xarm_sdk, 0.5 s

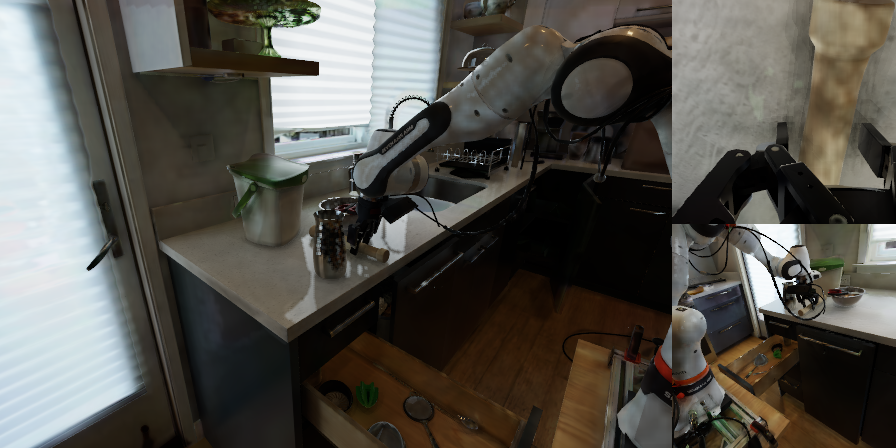R 692 -31 18, 21 2 -98, -8 100 0, 56. Camera 170 666 428, 62 -70 -36, -75 -66 1
arm.set_servo_cartesian([691.6, -30.7, 17.6, 179.9, 12.3, -175.6])
arm.set_gripper_position(543)

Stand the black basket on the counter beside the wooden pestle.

arm.set_servo_cartesian([609.1, 18.2, 82.6, 180.0, 16.8, -175.3])
arm.set_gripper_position(432)
